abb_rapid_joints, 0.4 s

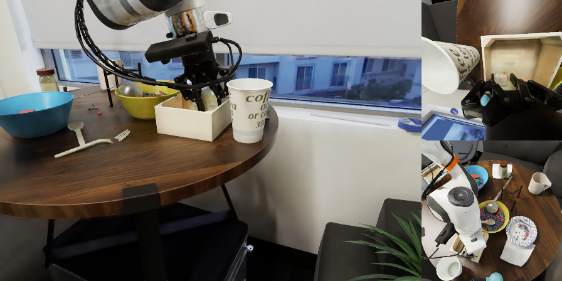R joints 21 14 -23 -124 -8 147 -15, 601 -44 32, 16 -17 -97, -33 92 -21, 49. Camera 153 -481 245, 64 64 -42, 70 -72 -2
MoveAbsJ [21.0,14.2,-23.3,-124.4,-7.7,147.3,-15.4], vmax, fine, tool0;
g_MoveTo 48.9;

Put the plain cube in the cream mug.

MoveAbsJ [20.7,14.4,-23.2,-124.7,-5.5,148.5,-18.2], vmax, fine, tool0;
g_MoveTo 48.2;
